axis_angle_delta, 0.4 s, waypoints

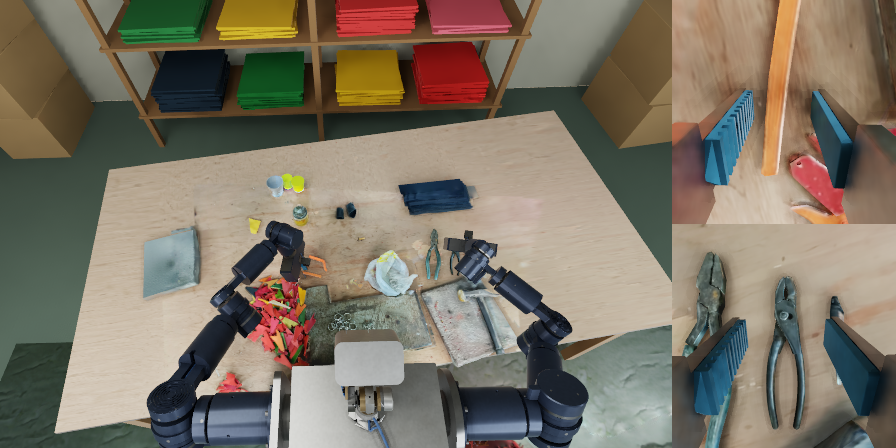R 601 -408 103, 53 -9 -84, -18 -98 -1, 43. L 549 186 13, -3 -23 -97, -99 14 0, 32. Camera -98 41 1363, 54 1 -84, -2 -100 -2

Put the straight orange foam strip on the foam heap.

right position: 0.0 0.0 0.0; gripper: 4.2
left position: 0.1 -0.3 -0.1; rotation: -0.14 0.05 -0.99 0.5; gripper: 3.1
